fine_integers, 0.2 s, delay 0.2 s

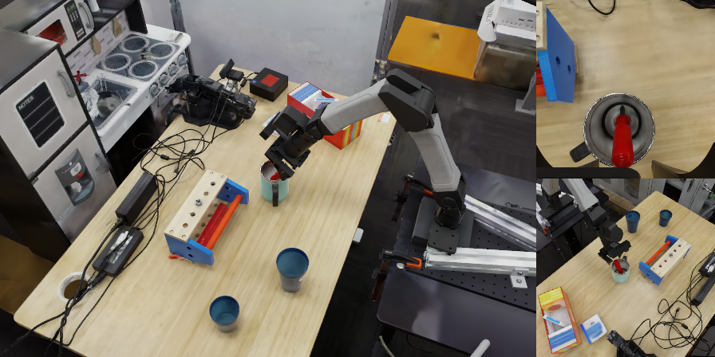R 458 -29 125, 50 -8 -86, -16 -99 0, 60. Camera 170 835 1178, 24 -59 -77, -93 -37 -1
45838,-2898,12459,29837,-2478,8049,6034

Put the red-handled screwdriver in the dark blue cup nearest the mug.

47308,-2861,12965,29581,-2527,8951,6058
